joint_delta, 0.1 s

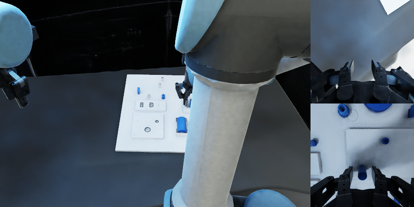R joints -195 -76 125 -140 -90 -4, 483 -240 48, 1 -1 -100, -19 -98 1, 37. L joints -205 -117 117 -90 -89 18, 328 247 311, 0 2 -100, -69 -72 -2, 36. Camera -124 0 723, 67 -11 -73, -16 -99 0

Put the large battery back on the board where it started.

R500480491529500500501 L500500500500500500499
